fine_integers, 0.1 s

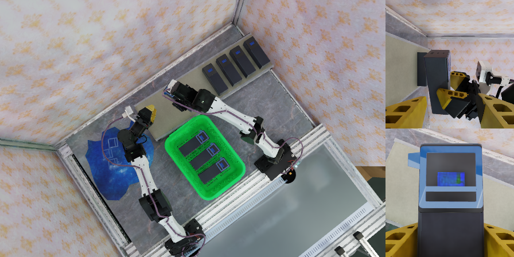R 504 -126 200, 46 8 -89, 23 -97 4, 55. L 541 8 223, 25 -97 -5, 1 -4 100, 51. Camera 241 35 1424, 10 -9 -99, -66 -75 0
50355,-12616,19958,-30081,-3654,-7469,5482,54116,796,22318,16076,2037,1936,5132

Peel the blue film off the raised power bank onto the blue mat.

49757,-12209,20471,-29635,-4076,-7286,1331,54535,-976,21765,16036,2363,1856,5161
